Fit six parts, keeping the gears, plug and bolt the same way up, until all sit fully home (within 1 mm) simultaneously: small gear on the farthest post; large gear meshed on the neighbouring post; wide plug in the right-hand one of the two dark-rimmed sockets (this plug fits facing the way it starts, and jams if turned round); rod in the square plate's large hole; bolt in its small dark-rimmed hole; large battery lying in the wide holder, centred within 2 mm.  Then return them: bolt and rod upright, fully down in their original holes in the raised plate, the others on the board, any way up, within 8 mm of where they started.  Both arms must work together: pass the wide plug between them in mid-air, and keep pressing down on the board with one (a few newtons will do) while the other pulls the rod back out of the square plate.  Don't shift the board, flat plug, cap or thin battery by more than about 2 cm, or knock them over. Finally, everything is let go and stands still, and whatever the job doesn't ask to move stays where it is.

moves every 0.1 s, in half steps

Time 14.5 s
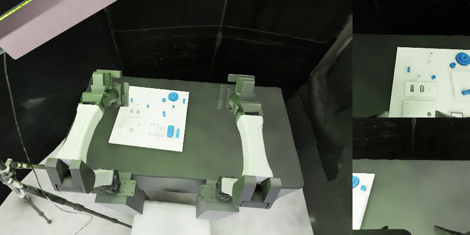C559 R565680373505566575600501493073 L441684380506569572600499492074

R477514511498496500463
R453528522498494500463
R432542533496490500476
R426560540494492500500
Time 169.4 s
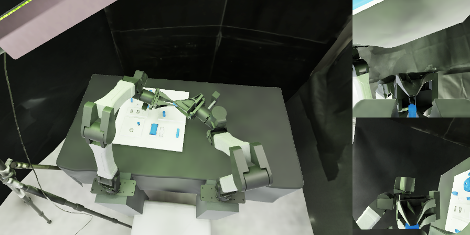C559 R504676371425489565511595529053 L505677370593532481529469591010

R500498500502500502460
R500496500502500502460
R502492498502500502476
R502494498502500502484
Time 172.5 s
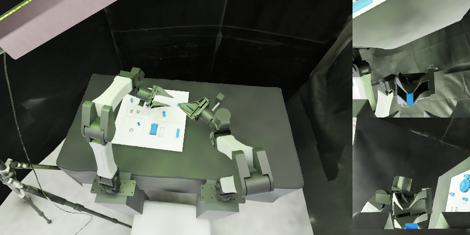C559 R510677370426491567514595528017 L500674372592535482531464588039

R519542515494490462490 L455548488529508527500
R507544528492488454490 L471558481536510530500
R502534540496488452490 L477558481540512532500
R502542544494488450490 L477554481544510532500
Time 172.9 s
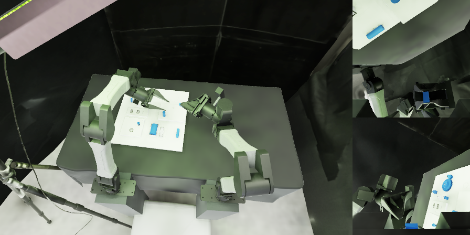C559 R511681374424508565533590528017 L496682370585550484541456580039

R504558546490490450490 L475550479548512532500
R506570544485490449490 L473544483552512531500
R506570542485490449490 L473540489554512529500
R508564546487492449490 L474544493554514531500
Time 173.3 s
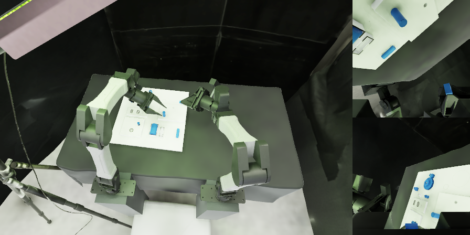C559 R512688382426528561552581526017 L491689368575565491553449568039

R508560548489494448490 L474544495552514531500
R506560546489494446490 L472542499552514533500
R506560544489494446490 L466540504552514533500
R510560546491494446490 L462536508552514533500
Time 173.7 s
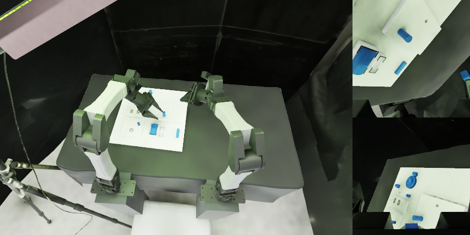C559 R513694389433548557569567526017 L487695367563578500566446552039

R512560545491494446490 L461534512552514535500
R514560545491496446490 L459534514550514536500
R514558547489496446490 L459530514548514536500
R514558547491496446490 L457528516548514536500
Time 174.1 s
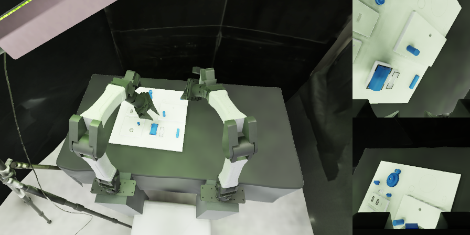C559 R513701397445565553583550526017 L481700367549586513579450536039

R514556547491494446490 L453524516548514538500
R516556545491494446490 L451520518548514538500
R516556545489496446490 L447514521546512540500
R518556545491496446490 L445512523546512540500
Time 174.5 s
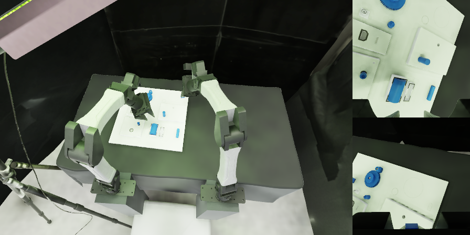C559 R514707405460578549591529528017 L474703369534590527590460521039

R518562541491496446490 L441508525544510542500
R518568539491496446490 L439504525542510542500
R518580533492496454490 L437500527542508544500
R515588529492496460490 L437498525542508544500
